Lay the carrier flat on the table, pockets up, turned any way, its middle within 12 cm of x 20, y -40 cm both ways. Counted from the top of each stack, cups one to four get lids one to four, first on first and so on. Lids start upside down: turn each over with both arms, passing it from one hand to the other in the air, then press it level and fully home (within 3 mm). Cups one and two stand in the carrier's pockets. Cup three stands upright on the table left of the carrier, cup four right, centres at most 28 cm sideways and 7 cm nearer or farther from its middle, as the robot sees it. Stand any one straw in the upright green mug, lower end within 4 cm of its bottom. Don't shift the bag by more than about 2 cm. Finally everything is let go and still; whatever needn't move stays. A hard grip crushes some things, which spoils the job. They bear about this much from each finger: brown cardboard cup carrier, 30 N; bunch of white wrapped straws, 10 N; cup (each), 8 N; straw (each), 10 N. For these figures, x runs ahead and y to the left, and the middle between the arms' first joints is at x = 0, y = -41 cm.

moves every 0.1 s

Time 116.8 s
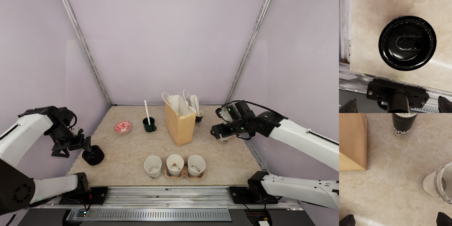C540 R567618354484580558596499529094 L384627326500600499595500530094

R533502502496508501500
R540501505496510501500
R533500503497508501500
R530500503497507502500
R530500505497508502500
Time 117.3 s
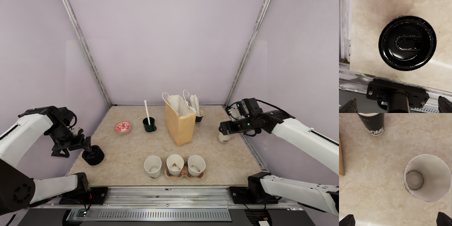C540 R581618358493581558599498514094 L384627326500600499595500530094

R533500507497510503500
R528500507498509502500
R516503508499504502500
R507505509
R505507511501500503500
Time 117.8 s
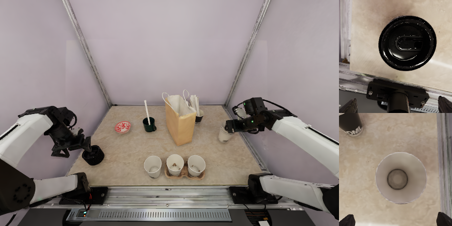C540 R592621361500583556600498503094 L384627326500600499595500530094

R504509511501501503500
R502509509501500503500
R501507508501500503500
R501505507501500503500
R501505506501500503500
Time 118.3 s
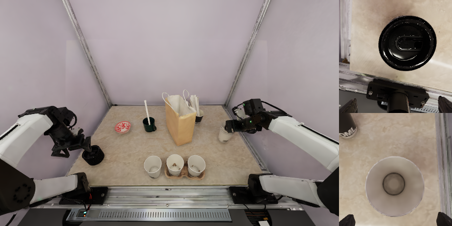C540 R594624364501583556600498502094 L384627326500600499595500530094

R501506505501500503500
R501505504
R500503503
R498500502
R497500501
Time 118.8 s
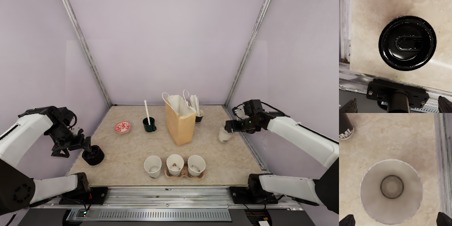C540 R595626366501582557600498501094 L384627326500600499595500530094

R497500500
R497500500
R498500499
hold
hold
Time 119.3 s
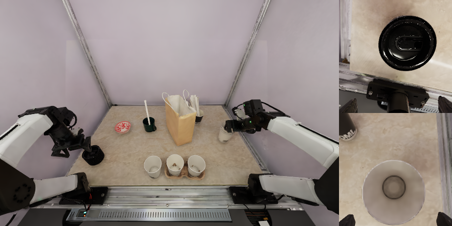C540 R594626366499582557600501502094 L384627326500600499595500530094

hold
hold
hold
hold
R499505506 L503511504500502500500
R497509511 L505521508500505500500
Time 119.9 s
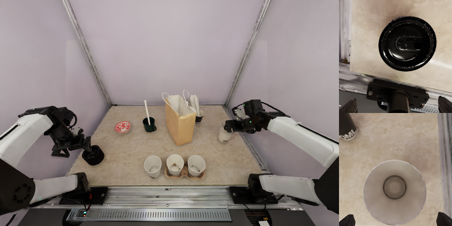C540 R594627366498582557600501502094 L385628326500600499596500529094

R497510511 L505523507499505500500
R498509512 L505524508499505500500
R499506512 L504520510501504501500
R499504513 L504520509501504501500
R498505512 L504519508501504500500
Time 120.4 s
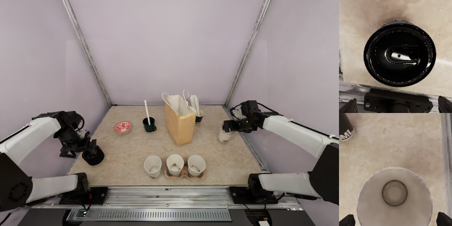C540 R594630370498583556600501502094 L387636329501600498597500523094

R499503509 L502515506
R499503509 L502510504
R499504509 L501506503
R499505509 L502504501
R499506510 L502504499
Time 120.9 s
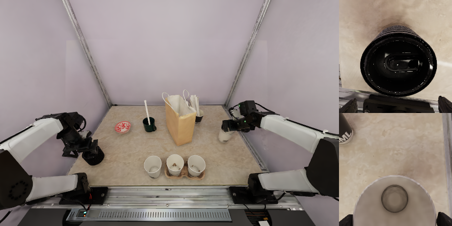C540 R594632372498583556600501502094 L387638330500600500597500522094

R499505510 L502504499
R499503508 L502504498
R499501505 L501504498
R499499503 L501502499
R499499503 L500501500
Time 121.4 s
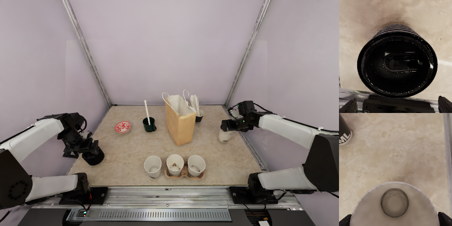C540 R594633374498583556600501502094 L387639330500600499598500522094

R499500502
R499500502
R499500502
hold
hold
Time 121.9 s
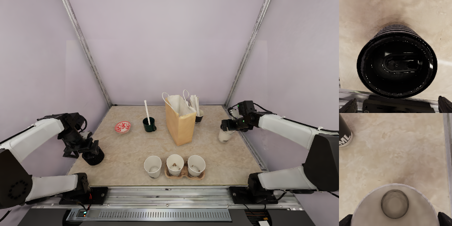C540 R594633374498582557600501502094 L387639330500600499598500521094

hold
hold
hold
hold
R501500500500501499491
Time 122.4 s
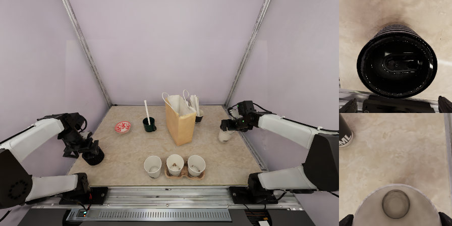C540 R593633374498582557600502502093 L387639330500600499598500521094

R500500500500501499491
R501500500500501499494
hold
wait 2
R501489497 L500506500
R501477494 L500512501
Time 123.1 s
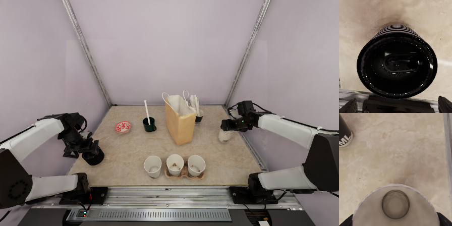C540 R593633374499582557600501501087 L387639330500600499598500521094

R501463493 L500515502
R501449493 L500514505
R500441493 L499512508
R500457491 L499508507
R500462488 L499505508
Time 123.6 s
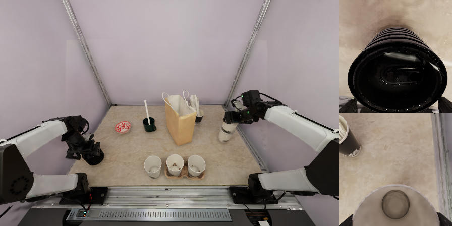C540 R594618375499581559600501501087 L387644331501600498598500521094

R500463487497499500500 L498502510
R500453489 L498502512
R500460492 L498500512
R494472483497493500500 L497497516
R487484474495487500500 L496495521503500501500
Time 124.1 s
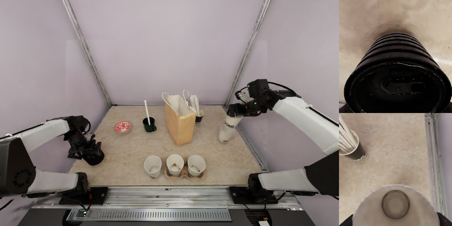C540 R594604373499580560600500501087 L386646332501600495598500521094

R479492466496479500500 L496494520503500501500
R473492462500473500500 L497494516504500501500
R469494458502469501500 L498494511504500501500
R467502455501467500500 L499493509504500501500
R466510456500467500500 L499493508503500501500
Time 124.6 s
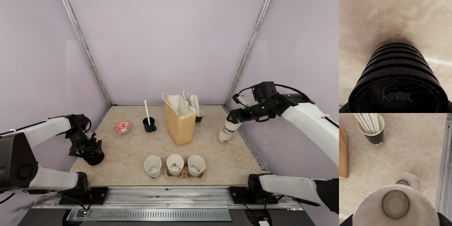C540 R586603362485580558596498527087 L386646335501600496598500521094

R466513458499466500500 L499493508503500501500
R467515458499466501500 L499494508503500501500
R468514459500466501500 L500496505
R468516458500466501500 L500498502
R468517457501466501500
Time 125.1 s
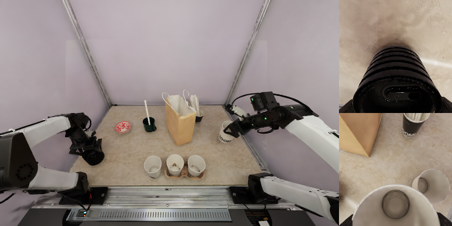C540 R576609349467580550581497559087 L386645337501600498598500521094

R469518457501466501500
R471520458501466502500
R472521458500466502500
R472522458500466502500
R472521458500466502500
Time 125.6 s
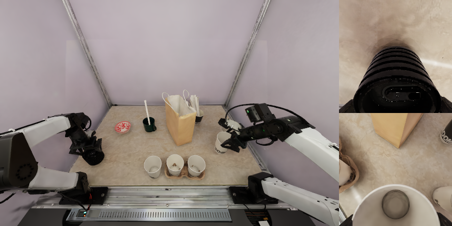C540 R567618336453581536555495583087 L386645337500600499598500521094

R473521459500466503500
R477524465500471503500
R481524471500476503500
R484520478501481504500
R487515486502487505500
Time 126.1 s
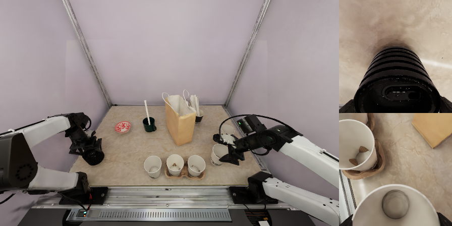C540 R561629326447582521530496595087 L386645337500600499598500521094

R489511492503491505500
R491510494502493505500
R492507495502494505500
R493506496501495505500
R493505495501495505500
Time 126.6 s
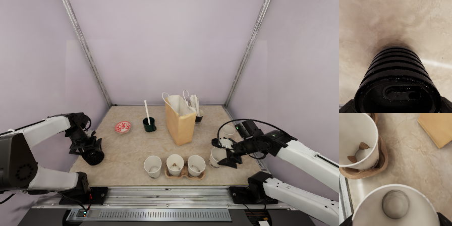C540 R560634325446582520527494596087 L386645337500600499598500521094

R493505495500495505500
R493505494500495505500
R493503494500495505500
R493500494500496504500
R493497495500496504500
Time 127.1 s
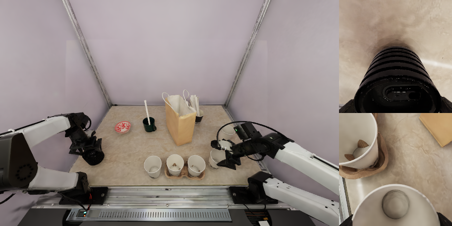C540 R560637325445581520527494596087 L386645337500600499598500521094

R493496495500496504500
R494497495500496504500
R495497495499496504500
R495498495499497504500
R496499495499497503500
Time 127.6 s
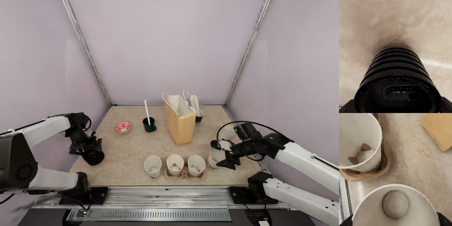C540 R558636324443580519525495597087 L386645337500600499598500521094

R498500496
hold
hold
hold
hold
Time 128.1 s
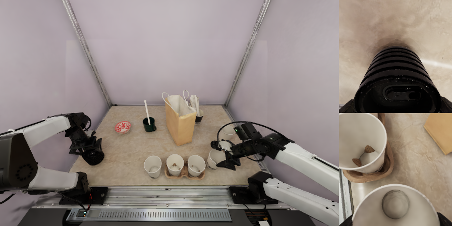C540 R558636324441579518523495597087 L386645337500600499598500521094

hold
R501504500497501498500 L500500500500500500492
R500507500495501497500 L500500500500500500492
R500510500493501496500 L502485500500500500494
R500510500493501495500 L503470500500500500495
R500508501494501496500 L504465499
